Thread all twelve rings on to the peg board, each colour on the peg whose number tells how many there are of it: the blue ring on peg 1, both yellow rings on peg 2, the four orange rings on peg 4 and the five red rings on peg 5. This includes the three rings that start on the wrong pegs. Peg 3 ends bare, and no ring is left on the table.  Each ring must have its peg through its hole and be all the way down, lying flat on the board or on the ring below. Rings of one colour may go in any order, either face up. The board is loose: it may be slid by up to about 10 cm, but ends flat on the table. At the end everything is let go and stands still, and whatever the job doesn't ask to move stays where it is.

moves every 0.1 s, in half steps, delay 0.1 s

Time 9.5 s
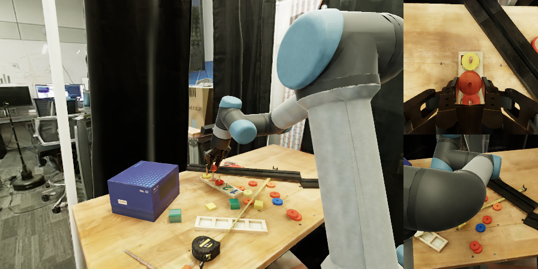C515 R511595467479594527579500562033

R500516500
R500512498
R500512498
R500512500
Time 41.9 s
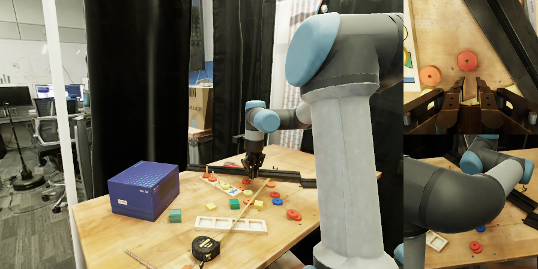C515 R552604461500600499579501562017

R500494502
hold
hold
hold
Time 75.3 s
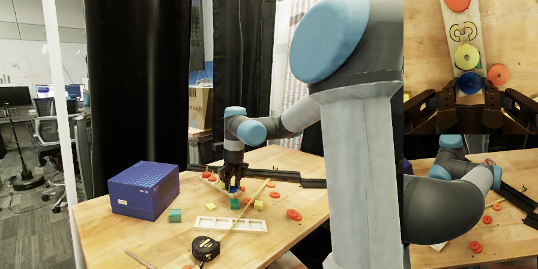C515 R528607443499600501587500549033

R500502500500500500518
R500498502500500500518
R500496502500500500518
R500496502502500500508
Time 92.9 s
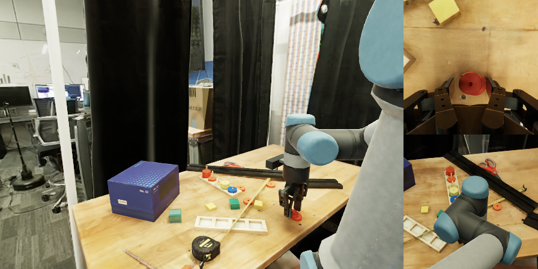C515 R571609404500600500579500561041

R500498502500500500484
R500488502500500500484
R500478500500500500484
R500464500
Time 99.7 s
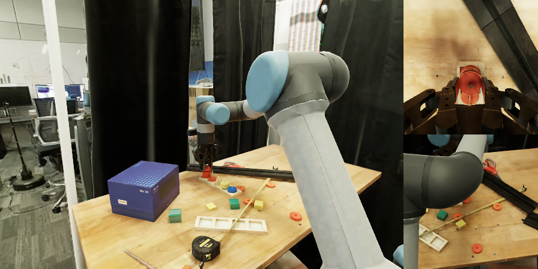C515 R504599476500600500579500561033

R498506500500500500518
R498504500500500500518
R500500500500500500518
R500500498500500500508
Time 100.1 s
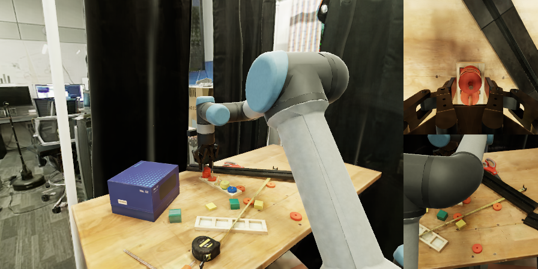C515 R504600477500600500579500561047

R500492498
R498484500
R498474500
R498476500
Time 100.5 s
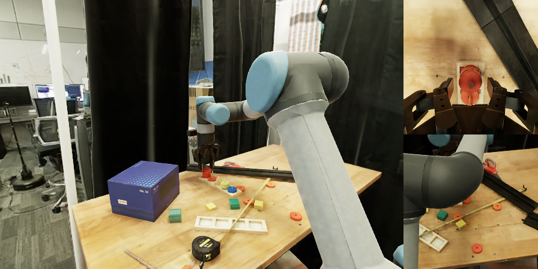C515 R504600476500600499579500561051

R500482500
R498484502
R498484502
R498484502
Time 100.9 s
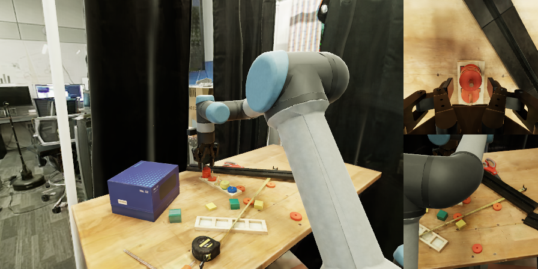C515 R504598476500600499579500561051

R500490500
R500492500
R500494500
hold
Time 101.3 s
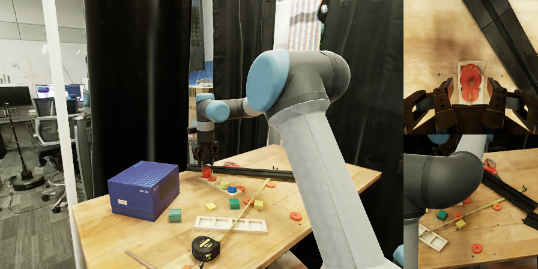C515 R504597476500600500579500561051

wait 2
R508498498
R529492490
R559484477
R590476463
R617474446
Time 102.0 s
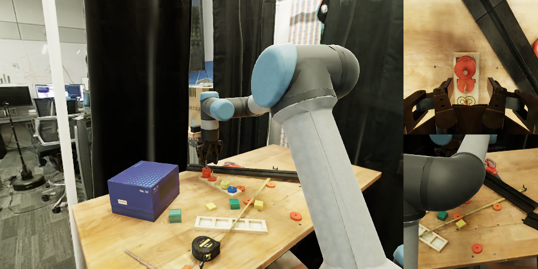C515 R510595474500600500579500561051

R634476429
R645480410
R648488392
R645498376
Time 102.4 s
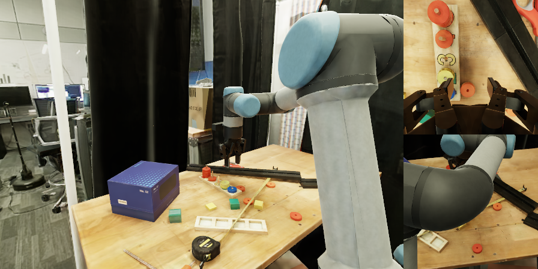C515 R534590460500600500579500561051

R635510363
R622520356
R606532353
R588540356
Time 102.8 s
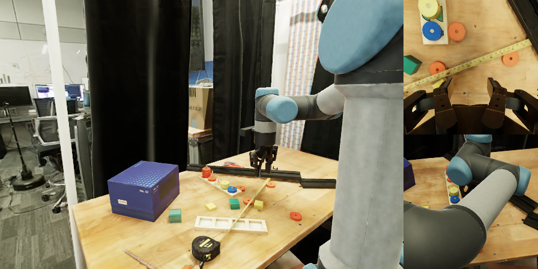C515 R558592435500600500579500561051

R571546366
R554548381
R541546402
R528538427
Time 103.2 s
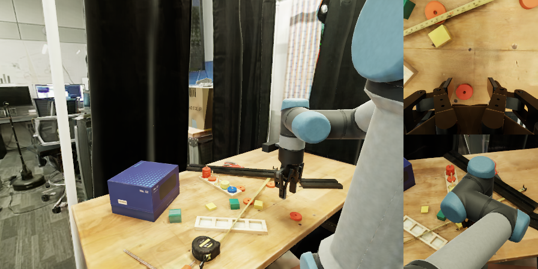C515 R571599412500600500579500561051

R516526455
R505514480
R500506494
R500504498
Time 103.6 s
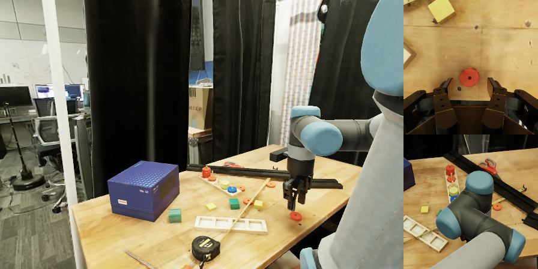C515 R574603404500600501579500561051

R500504498
R500504498
R500504498
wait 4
R500514500
R500524498
R500532498
R500530498
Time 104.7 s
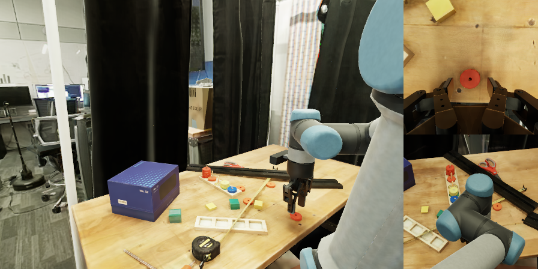C515 R574606404500600500579500561051

R500528500
R500524500
R500516500
R500510498
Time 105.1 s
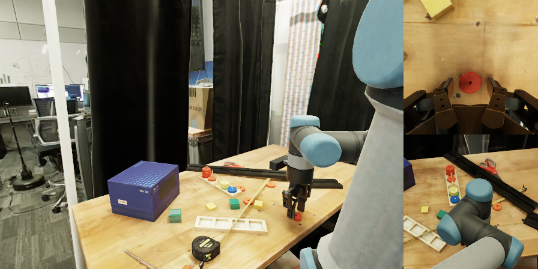C515 R574610404500600501579500561051

R500506498
R500506498
R500504500
hold
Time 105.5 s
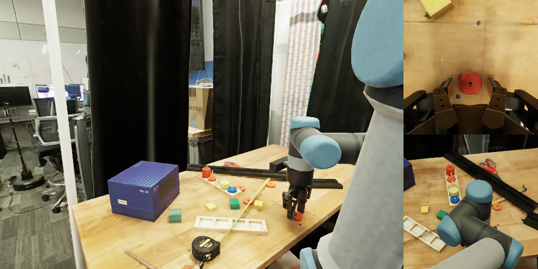C515 R574611404500600501579500561051

R500502500498500500466
R500500500498500500466
R500498500500500500469
R500496500500500500484
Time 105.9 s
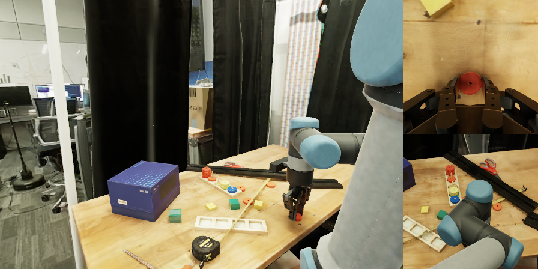C515 R574611404500600500579500561033

R500486502500500500484
R500476500500500500484
R500458502
R500448502
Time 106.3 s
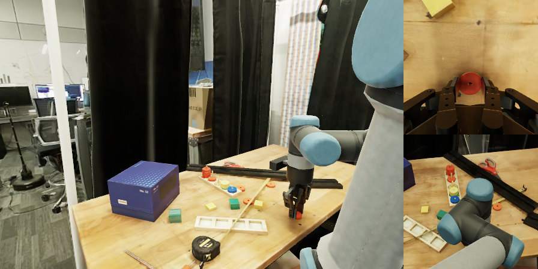C515 R574609403500600499579501561033

R500458504
R500478502
R500492502
R500492502
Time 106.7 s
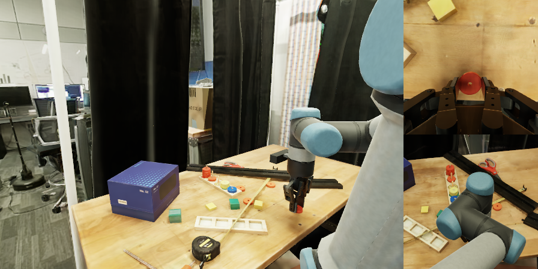C515 R574604403500600499579501561033

R500492502
R500496502
hold
hold
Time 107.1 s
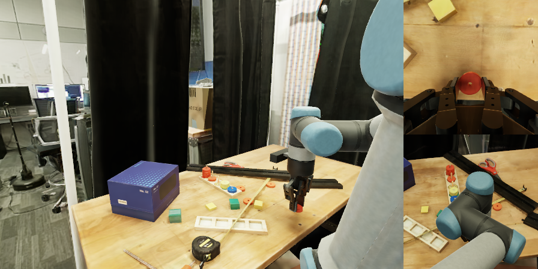C515 R574603404500600500579500561033

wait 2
R495494512
R484482543504500500490
R461466590510500503490
R435456635514502505490
R405454667516502507490
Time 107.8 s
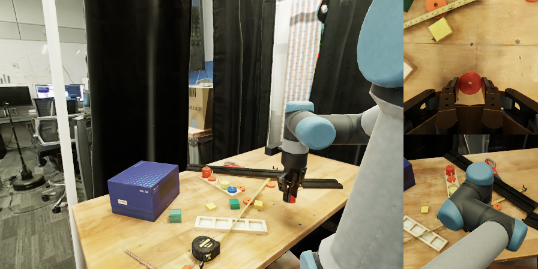C515 R569599414499600504579498561033

R376460686516500509490
R348470692515500511490
R322484685515500513490
R307500666513500515490
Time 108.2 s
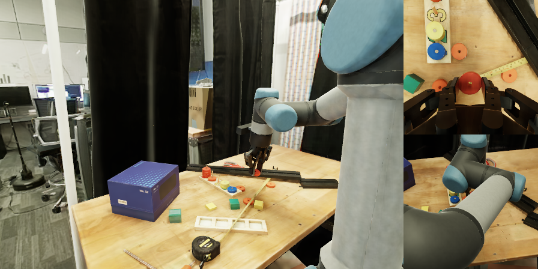C515 R546590448493599516580496560033

R306514638511498515490
R324522607507498514490
R358526575505498510490
R410524541502498506490
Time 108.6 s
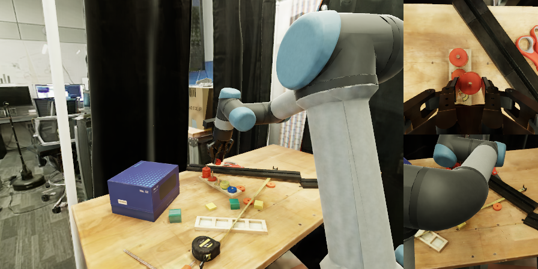C515 R512590472484596523580499560033

R459518516
R490514503
R500514500
R500514500
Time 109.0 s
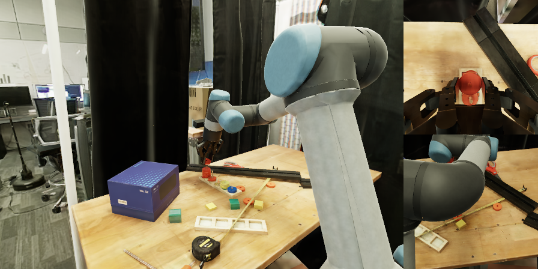C515 R504591476482595524579500561033

R500514500
R500510500
R500506500
hold
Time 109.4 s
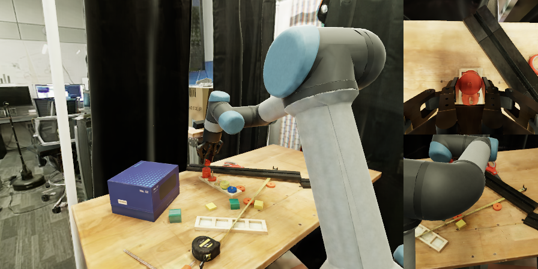C515 R504592476482596524579500561033

hold
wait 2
R500508500504500504490
R502516500508500506490
R502518500508500506490
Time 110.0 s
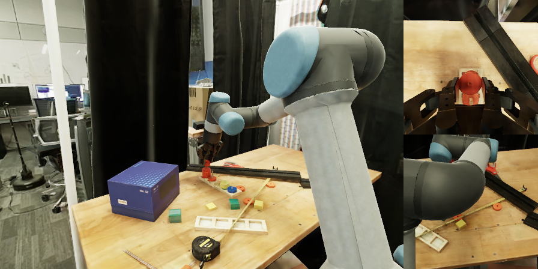C515 R504593476481595525579500561033

R502506500
hold
hold
R502498500
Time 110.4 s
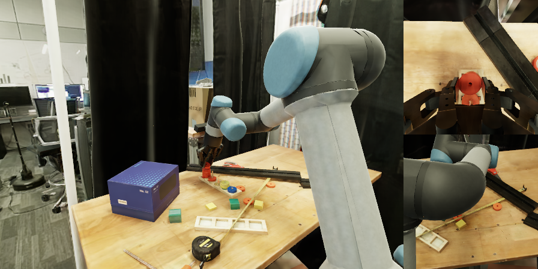C515 R504595476479594527579500561033

R502498500
hold
R502500500
hold
R500500500
R500502500
hold
R500504500
R500504502498502498490
R498506502
R498506502488500491490
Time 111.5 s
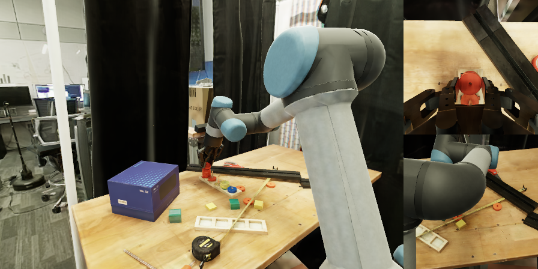C515 R504596476480594527580500561033

R496508502481500487490
R496508504473500481490
R496510504473500479490
R496510504471498476490
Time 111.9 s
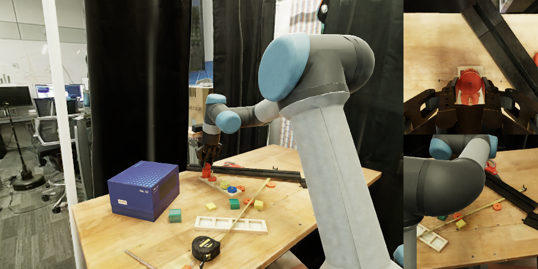C515 R504596476488598515580500560033

R496510504469500476490
R496510502479500485490
R498510500490500493490
R498508498500500500518
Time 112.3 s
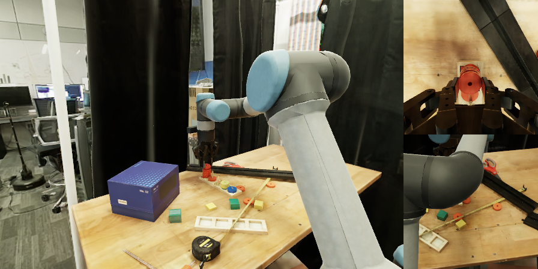C515 R504597477500600500580500560033

R498506500500500500518
R498502500500500500518
R498500500500500498508
R498494500
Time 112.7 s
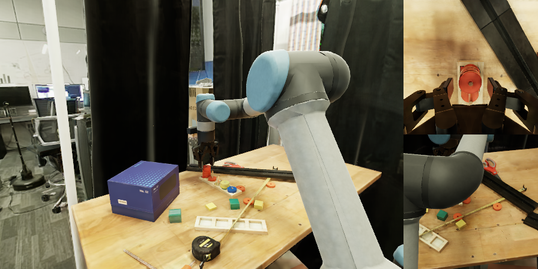C515 R504597477500600500580500561051

R498486500
R498480500
R500482500
R500486502
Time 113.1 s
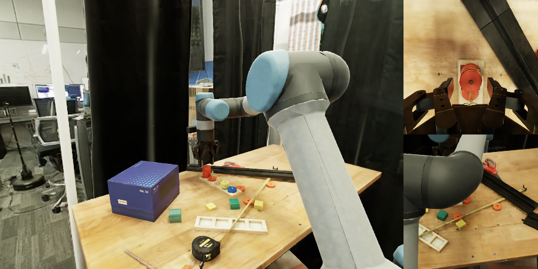C515 R504596476501600499580500560051

R500488502
R498488502
R500490500
R500490500
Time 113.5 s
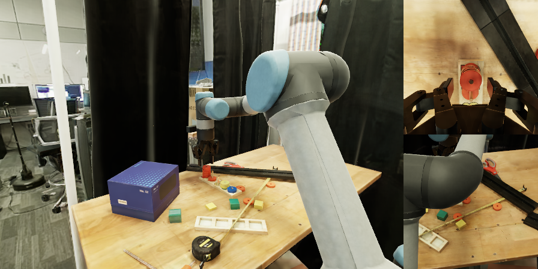C515 R504595476501600499580500560051

R500490500
R500494502
R500494502
R500496500
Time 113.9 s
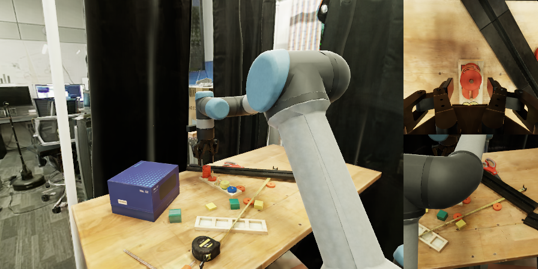C515 R504595477501600500580500560051

hold
hold
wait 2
R512502501500498500500
R546504500500494500500
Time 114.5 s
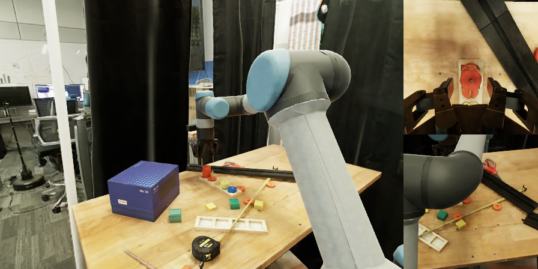C515 R504594477501600500580500561051

R592508499500488500500
R637512493500482500500
R665518481500476500500
R682522466500474500500
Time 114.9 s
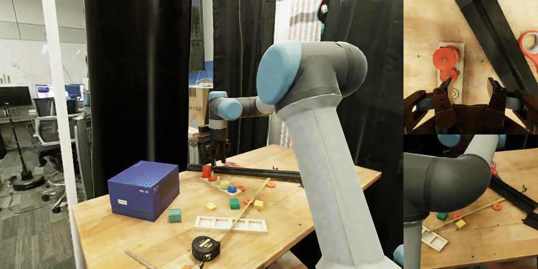C515 R521596476501600500574500567051

R687526450500474500500
R677530439500474500500
R658530432500474502500
R630530433500478502500
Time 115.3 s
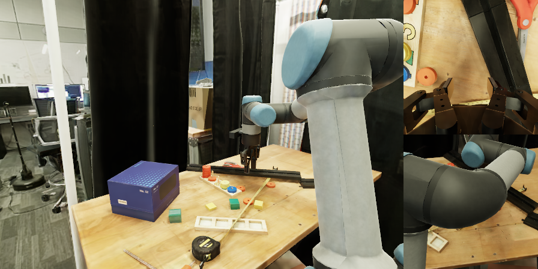C515 R554601467500600500562500578051

R597522441500484500500
R558516461500490500500
R525508481
R506504494
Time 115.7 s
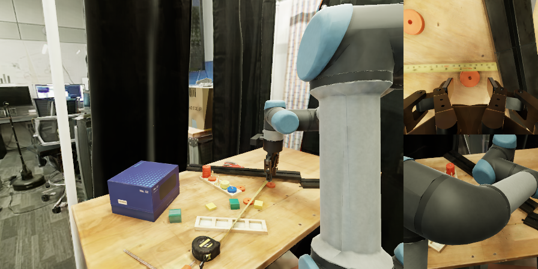C515 R570604458500600500554500584051

hold
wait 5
R500512500
R500524500
R500534500
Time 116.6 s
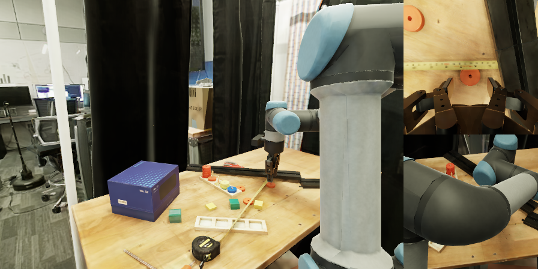C515 R571605457500600501554500584051

R500538500
R500534500
R500526498
R500516498
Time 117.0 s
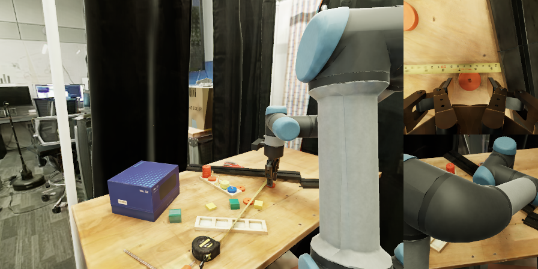C515 R571609457500600501554499584051

R500514498
R500512500
R500512500
R500512500
R500510500498500500466
R500506500498500500466
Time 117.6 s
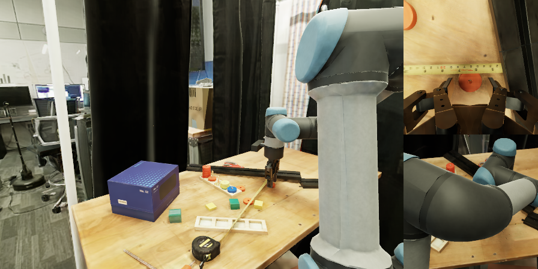C515 R571611457500600501554500584049

R500502500498500500469
R500500500498500500484
R504500496500500500484
R506500494500500500484
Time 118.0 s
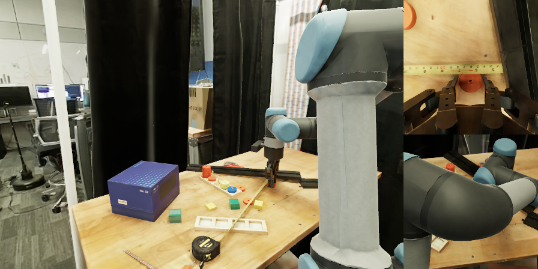C515 R571611457500600500554500584033

R508500492
R509500490
R507500490
R505500490
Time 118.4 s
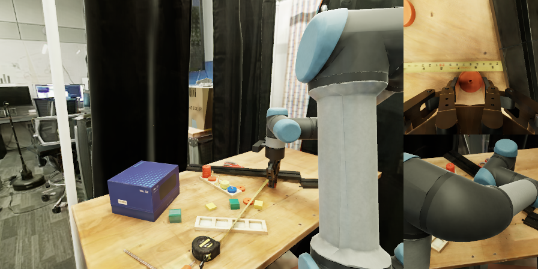C515 R572611457500600500554500584034

R502500492
R504500492
R504500492
R505500490
R502498492
R502496492
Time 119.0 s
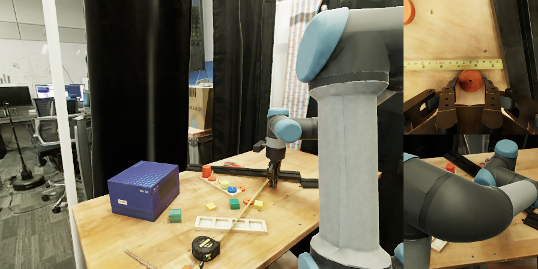C515 R572611456500600500554500584034

R500488494
R500478494
R500460496
R502444498
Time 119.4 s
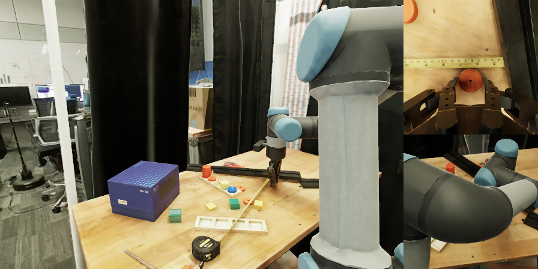C515 R572610455500600499554501584034

R502454500
R502474502
R500488502
R500488502
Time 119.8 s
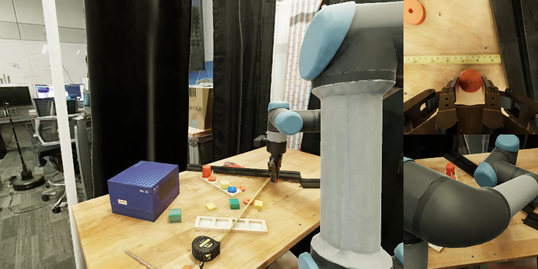C515 R573605455500600499554501584034

R500488502
R500488502
R500492502
R500494500
hold
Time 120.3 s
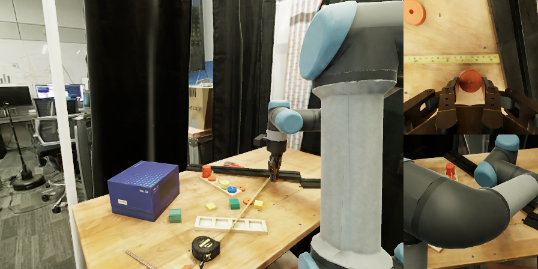C515 R573604455500600500554501584034

hold
hold
hold
R484498507502502500490
R445496525510506505490
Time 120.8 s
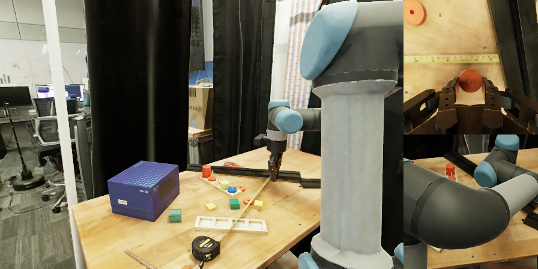C515 R572603455500600500554500584033

R387490546517510511490
R333488555521514519490
R295482553521516525490
R280482540520516529490
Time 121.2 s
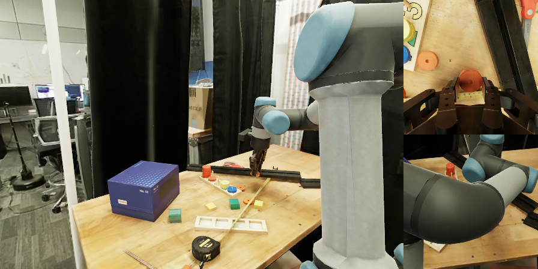C515 R551600463492599512560495580033

R288482523516514531490
R323486507511512527490
R382494500503508518490
R446504499500502508490
